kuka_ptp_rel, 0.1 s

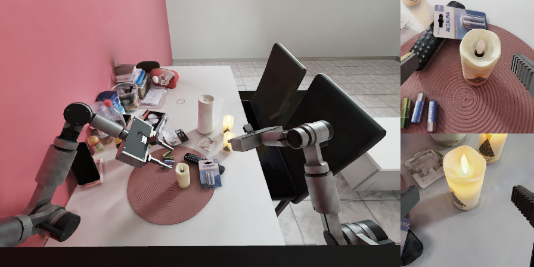R joints 134 -89 -103 -90 16 87 -2, 640 -157 145, 66 26 -70, 37 -93 0, 76. L joints -122 -88 113 -100 -54 99 43, 535 117 159, 3 -70 -71, -100 -3 -1, 76. Torso joints 653. Base. Camera 143 -2 674, 71 0 -71, 0 -100 -1

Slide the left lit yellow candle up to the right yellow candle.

R: PTP_REL {A1 0.00, A2 0.00, A3 -0.02, A4 0.68, A5 -0.04, A6 -0.66, A7 0.00}
R: GRIP(75.0)
L: GRIP(75.7)
